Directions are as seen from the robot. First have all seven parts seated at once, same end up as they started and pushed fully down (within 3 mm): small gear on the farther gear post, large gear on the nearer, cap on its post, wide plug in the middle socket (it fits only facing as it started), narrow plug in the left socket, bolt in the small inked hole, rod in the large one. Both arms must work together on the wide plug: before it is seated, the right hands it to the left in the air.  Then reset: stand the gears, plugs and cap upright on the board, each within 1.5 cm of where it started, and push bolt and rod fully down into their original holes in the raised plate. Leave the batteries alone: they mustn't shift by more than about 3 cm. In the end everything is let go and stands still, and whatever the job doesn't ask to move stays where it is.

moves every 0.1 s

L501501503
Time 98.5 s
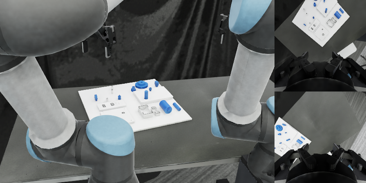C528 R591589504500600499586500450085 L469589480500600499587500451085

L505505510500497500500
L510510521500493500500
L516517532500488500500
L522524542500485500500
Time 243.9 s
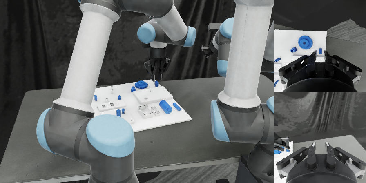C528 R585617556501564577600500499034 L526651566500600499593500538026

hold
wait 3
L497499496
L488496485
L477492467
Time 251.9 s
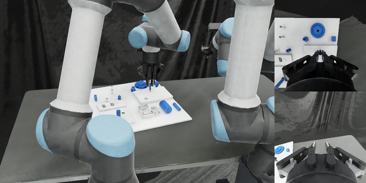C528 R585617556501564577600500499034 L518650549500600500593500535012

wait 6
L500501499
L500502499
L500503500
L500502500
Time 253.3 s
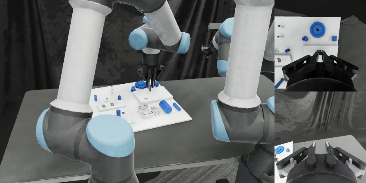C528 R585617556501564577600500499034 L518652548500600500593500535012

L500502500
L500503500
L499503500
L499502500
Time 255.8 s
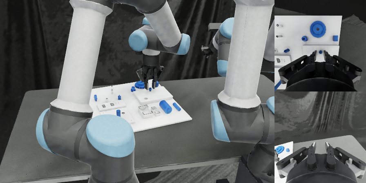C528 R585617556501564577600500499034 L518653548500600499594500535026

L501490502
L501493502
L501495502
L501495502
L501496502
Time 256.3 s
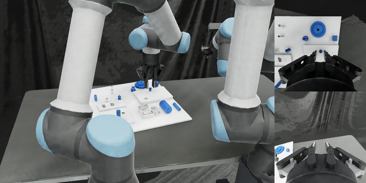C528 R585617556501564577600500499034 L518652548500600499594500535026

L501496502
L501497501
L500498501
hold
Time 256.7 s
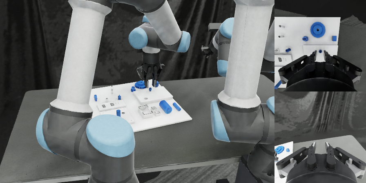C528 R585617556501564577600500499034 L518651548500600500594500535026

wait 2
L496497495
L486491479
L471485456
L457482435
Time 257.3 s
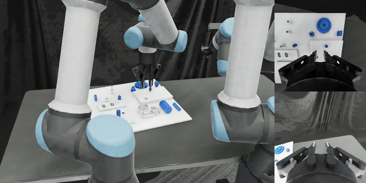C528 R585617556501564577600500499034 L511647538500600500594500535026

L449484420
L446489410
L448496409
L454502416
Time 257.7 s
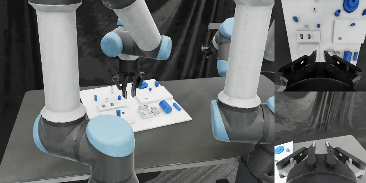C528 R585617556501564577600500499034 L493643507500600500594500535026

L464506432
L477507455
L489505479
L497502494
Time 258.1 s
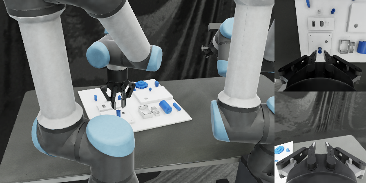C528 R585617556501564577600500499034 L485645492500600500594500535026

L499501499
L499501499
L499502499
L499502499
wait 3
L500506499
L500510499
L500509500
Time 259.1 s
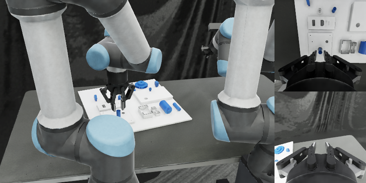C528 R585617556501564577600500499034 L485647492500600500594500535026

L500508500
L500509500
L500509500
L500508500
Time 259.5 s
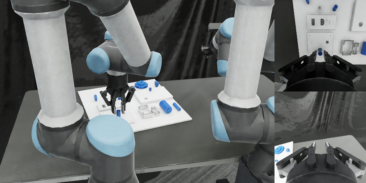C528 R585617556501564577600500499034 L485650492500600500594500535026

L500507499
L500508499
L500507500
L500504500
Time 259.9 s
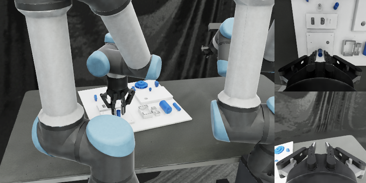C528 R585617556501564577600500499034 L485652492500600500594500535026

hold
hold
hold
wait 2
L500500500500500500474
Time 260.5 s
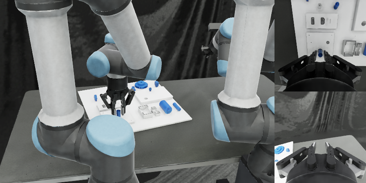C528 R585617556501564577600500499034 L485653492500600500594500535026

L500499500500500500474
L500499500500500500475
L500500500500500500485
L500500500500500500485
L500500500500500500485
L501498500
L501496501
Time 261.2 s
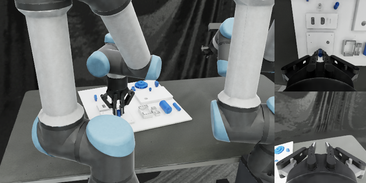C528 R585617556501564577600500499034 L485652492500600500593500535015

L501494501
L500494501
L500493501
L500493501
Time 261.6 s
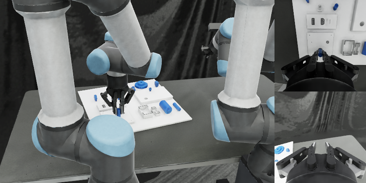C528 R585617556501564577600500499034 L485651492500600500593500535015

L500490501
L500488500
L501491501
L501495501
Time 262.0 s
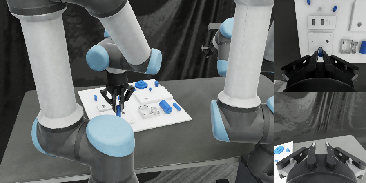C528 R585617556501564577600500499034 L485648491500600500593500536015

L501499502
L501498501
L501499502
L501499501
L500500501
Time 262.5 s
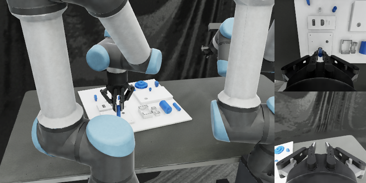C528 R585617556501564577600500499034 L485647492500600500593500535015

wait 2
L506498510
L520495533
L539494563
L554497583
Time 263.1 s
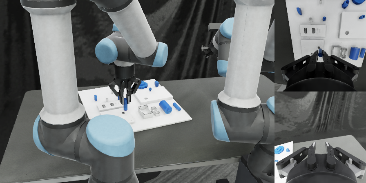C528 R585617556501564577600500499034 L494646506500600500593500536015

L561503587
L557508574
L540509549
L519506522
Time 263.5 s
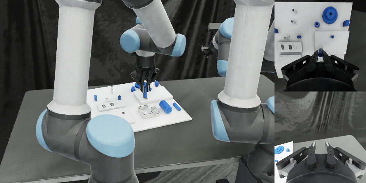C528 R585617556501564577600500499034 L512647531500600500593500536015

L505503504
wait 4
L500502499
L500503499
L500503499
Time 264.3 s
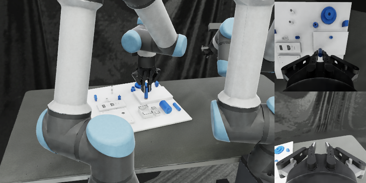C528 R585617556501564577600500499034 L512648531500600500594500535015

L500503499
L500503500
L500503500
L500503500
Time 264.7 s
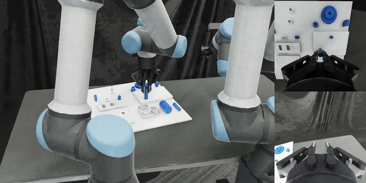C528 R585617556501564577600500499034 L512649531500600500594500535015

L500502500
L500502500
L500502500
L500503500
L500503500
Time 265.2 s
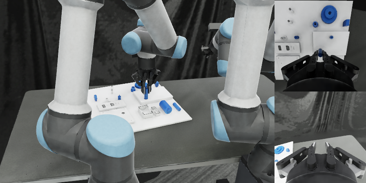C528 R585617556501564577600500499034 L512650531500600500594500535015

L500502500
L500502500
hold
hold
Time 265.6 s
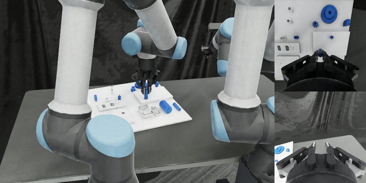C528 R585617556501564577600500499034 L512650531500600500594500535015

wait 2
L500501500
L500502500
L500503500
L500504500
L500505500
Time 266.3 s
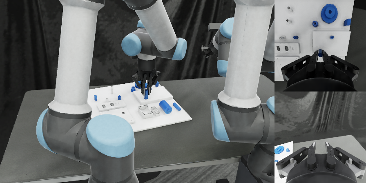C528 R585617556501564577600500499034 L512651531500600500594500535015

L500505500
L500503500
hold
L500500500500500500514
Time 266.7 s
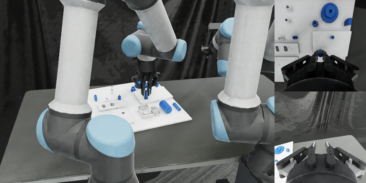C528 R585617556501564577600500499034 L512652531500600500594500535015

L500500500500500500513
L500500500500500500513
L500500500500500500506
hold
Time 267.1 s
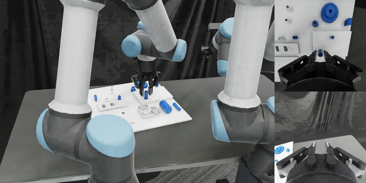C528 R585617556501564577600500499034 L512652531500600500594500535028

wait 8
L500494500
L500488500
L500484500
L500482501
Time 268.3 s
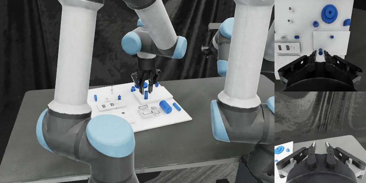C528 R585617556501564577600500499034 L512649531500600499594500535028

L500481501
L500480502
L500480502
L500480502
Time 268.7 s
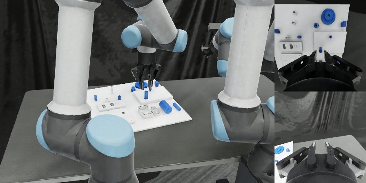C528 R585617556501564577600500499034 L512643531500600499594500535028

L500485501
L500485501
L500484502
L500480502
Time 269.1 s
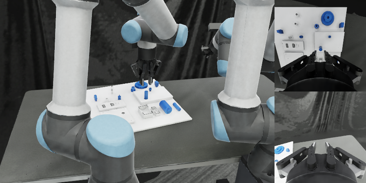C528 R585617556501564577600500499034 L512639531500600499594500535028

L500480502
L500479501
L500479501
L500481501
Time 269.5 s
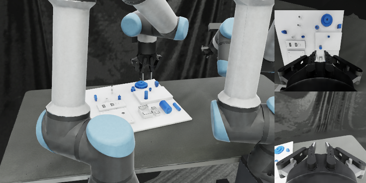C528 R585617556501564577600500499034 L512633531500600499594500535028

L500481502
L500481502
L500479501
L500483501
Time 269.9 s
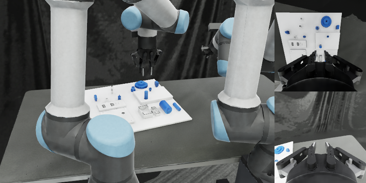C528 R585617556501564577600500499034 L512627531500600499594500535028

L500489501
L500494501
L500496501
L500496501
L500497501
L500497501
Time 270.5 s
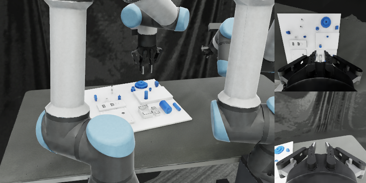C528 R585617556501564577600500499034 L512625531500600500594500535028

L500498501
hold
hold
hold
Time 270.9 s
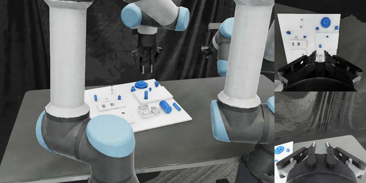C528 R585617556501564577600500499034 L512625531500600500594500535028

hold
hold
hold
hold
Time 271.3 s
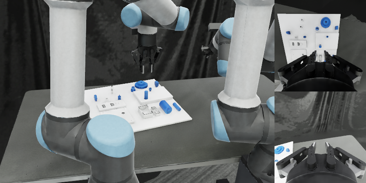C528 R585617556501564577600500499034 L512625531500600500594500535028

hold
hold
hold
hold
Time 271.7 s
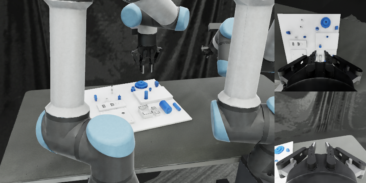C528 R585617556501564577600500499034 L512625531500600500594500535028

done
